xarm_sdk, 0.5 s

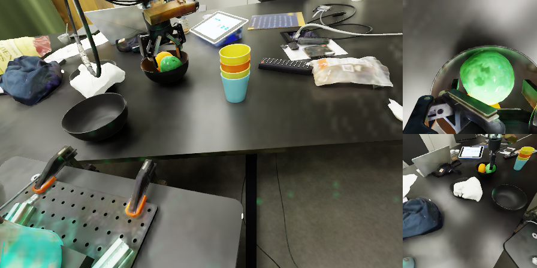R 617 51 69, -1 1 -100, -80 61 1, 85. Camera 47 -296 361, 64 31 -71, 31 -94 -14
arm.set_servo_cartesian([617.3, 51.5, 69.3, 179.5, 0.1, -127.3])
arm.set_gripper_position(847)

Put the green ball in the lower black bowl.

arm.set_servo_cartesian([618.0, 50.3, 38.2, 180.0, -0.2, -126.0])
arm.set_gripper_position(846)
